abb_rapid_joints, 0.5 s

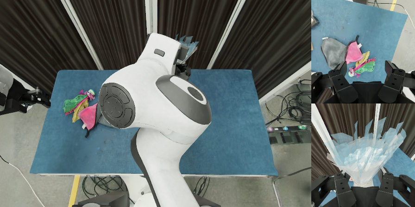R joints 3 -28 23 -137 -44 139 35, 506 -86 451, 71 -32 -63, -43 -90 -3, 51. L joints -6 -27 21 -137 10 111 130, 395 377 346, 0 0 -100, -25 97 0, 72. Camera 182 -44 885, 39 2 -92, 2 -100 -2
T_ROB_R: MoveAbsJ [3.4,-27.5,23.0,-137.5,-43.6,138.9,35.2], vmax, fine, tool0;
T_ROB_R: g_MoveTo 50.6;
T_ROB_L: MoveAbsJ [-5.6,-26.7,20.7,-136.9,9.8,111.1,130.1], vmax, fine, tool0;
T_ROB_L: g_MoveTo 71.9;

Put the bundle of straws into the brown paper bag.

T_ROB_R: MoveAbsJ [-0.8,-23.2,27.0,-142.3,-51.8,144.9,46.1], vmax, fine, tool0;
T_ROB_R: g_MoveTo 10.9;
T_ROB_L: g_MoveTo 72.0;
